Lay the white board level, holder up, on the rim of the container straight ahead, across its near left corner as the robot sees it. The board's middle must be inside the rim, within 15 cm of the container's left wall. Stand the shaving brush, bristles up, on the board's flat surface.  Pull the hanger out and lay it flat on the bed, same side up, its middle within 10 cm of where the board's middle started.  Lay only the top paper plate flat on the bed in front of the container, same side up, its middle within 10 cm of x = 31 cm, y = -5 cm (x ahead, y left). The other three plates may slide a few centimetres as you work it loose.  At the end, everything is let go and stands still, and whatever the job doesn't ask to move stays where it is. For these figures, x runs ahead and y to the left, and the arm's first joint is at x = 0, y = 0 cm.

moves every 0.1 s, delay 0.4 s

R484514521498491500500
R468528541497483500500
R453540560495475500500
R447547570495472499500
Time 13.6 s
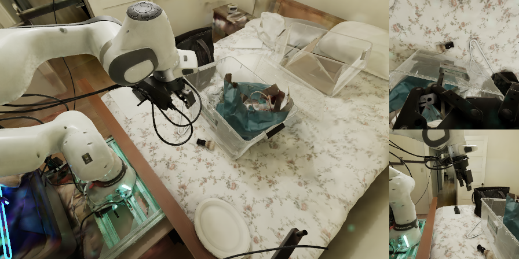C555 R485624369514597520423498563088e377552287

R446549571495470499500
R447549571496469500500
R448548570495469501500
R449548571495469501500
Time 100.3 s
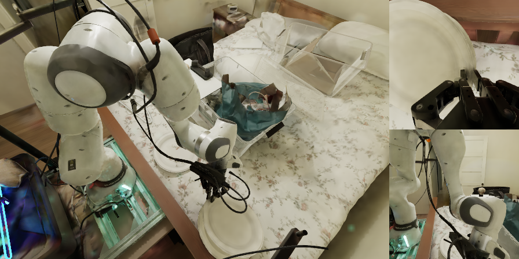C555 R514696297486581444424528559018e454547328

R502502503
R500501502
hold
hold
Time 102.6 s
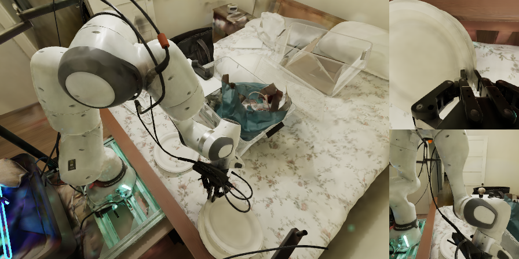C555 R515697297483580443424526559018e456549328

R495511495506504504490
R494514493507505506490
R496514493506504505490
R499515494505502503490
R501516496503501502490
R503517498503500501490
R503519498
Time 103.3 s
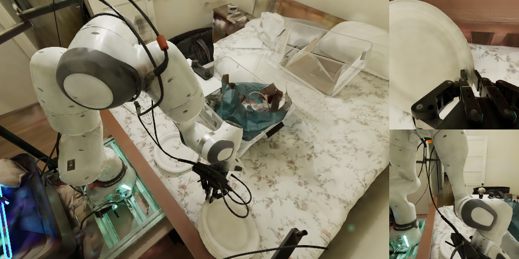C555 R513698296478582447425521563018e456549327

R504520498
R504519498
R505516498
R506513499
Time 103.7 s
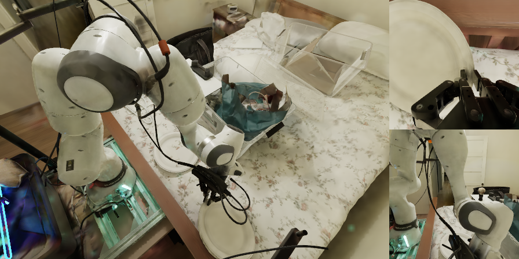C555 R511699294475582449426518565018e457549327

R507511499
R507511499
R506509499
R505507498
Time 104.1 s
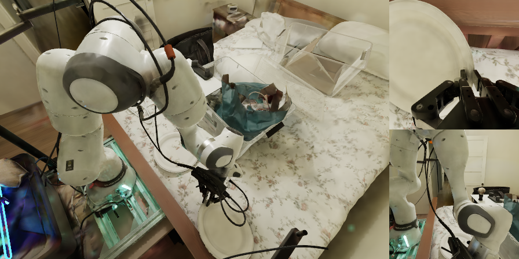C555 R510701294474582449426517565017e459550327

R504504499
R503501500
hold
hold
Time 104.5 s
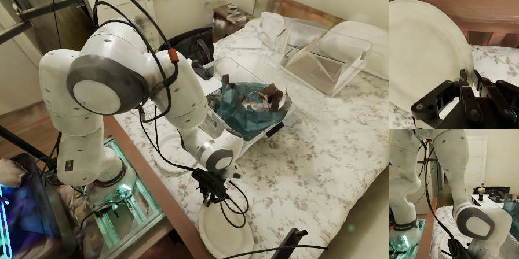C555 R511704294475583451426516565017e460551326

hold
R499499501
R499499501
R499499501
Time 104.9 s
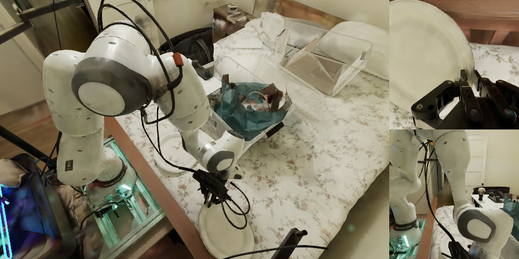C555 R512705294475583451426516565017e461552326

R498499501
R498499501
R498499501
R498499501
R498499501
R498499500
R498499500
R498499500
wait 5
R500498500500500500523
R500498500500500500523
R500499500500500500523
R500499500500500500515
R500500500500500501506
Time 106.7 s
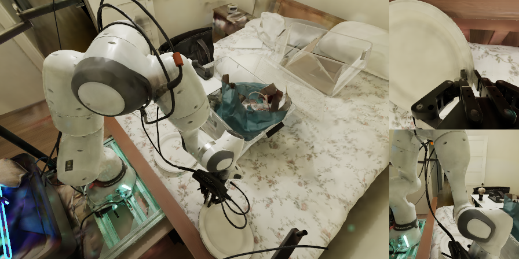C555 R511705294475583451426516565017e461552326

hold
hold
hold
hold
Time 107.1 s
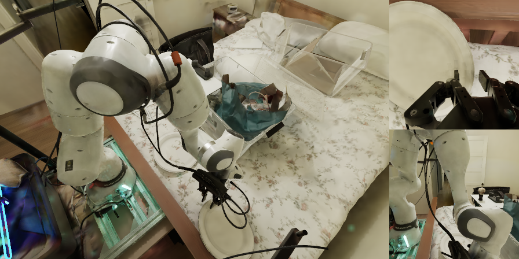C555 R511704294475584451426516565041e461552326

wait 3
R503492505
R506483509
R508471512
R508462512
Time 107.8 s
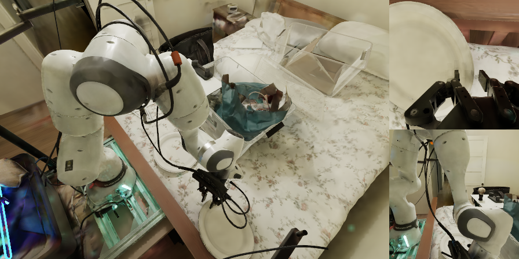C555 R511704294475583451425516565040e460551326

R506453510
R504448508
R502461506
R500477504
